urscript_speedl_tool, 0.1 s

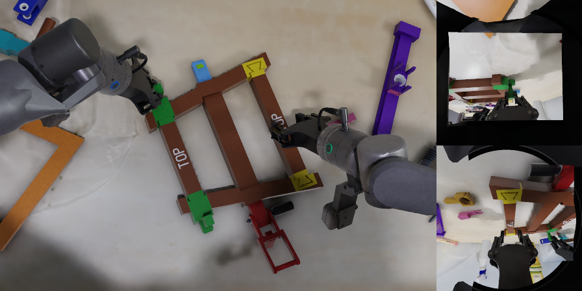R 265 780 234, -19 87 46, -93 0 -37, 39. L 41 790 280, 46 87 17, -39 2 92, 16. Camera 848, 18 96 23, 98 -18 0

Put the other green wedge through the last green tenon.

speedl(in_tool([0.000, 0.000, 0.000, 0.00, 0.00, 0.00]), a=5) # right
rq_move(112) # right
speedl(in_tool([0.011, -0.002, 0.019, 0.00, 0.00, 0.00]), a=5) # left
rq_move(255) # left
